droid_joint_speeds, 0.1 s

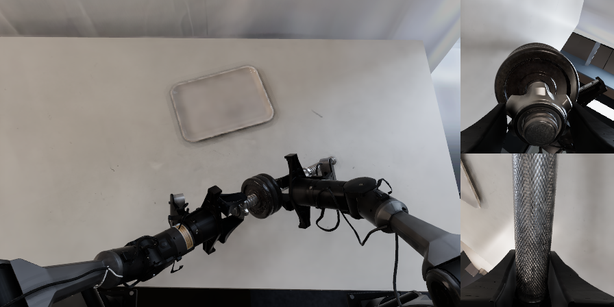R joints 14 89 -34 88 32 8, 264 -70 106, 29 66 -69, -80 -22 -56, 24. L joints -59 79 -18 -1 -33 -114, 203 15 157, 51 -75 -42, 54 -10 83, 52. Camera -14 21 930, 41 1 -91, 1 -100 -1

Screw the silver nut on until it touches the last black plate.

[0.00, 0.00, 0.00, 0.00, 0.00, 0.00, 1.00, -0.13, 0.00, -0.01, -0.31, -0.01, 1.78, 0.52]
